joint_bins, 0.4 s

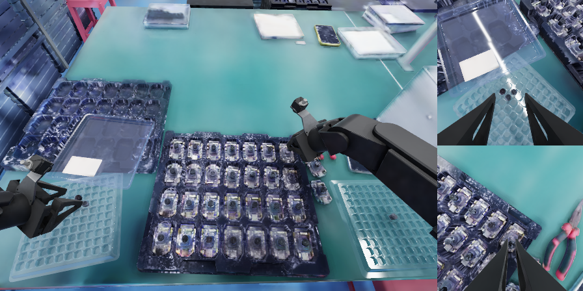R joints -59 28 71 -42 -63 19 41, 636 -241 61, 43 27 -86, 54 -84 0, 12. L joints 51 -55 -81 82 69 -2 -29, 494 296 61, 49 -31 -81, -55 -84 -1, 51. Camera 330 -21 518, 55 -4 -83, -2 -100 3

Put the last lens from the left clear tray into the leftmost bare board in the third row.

129 128 127 127 128 127 128 14 126 129 128 125 128 129 131 133
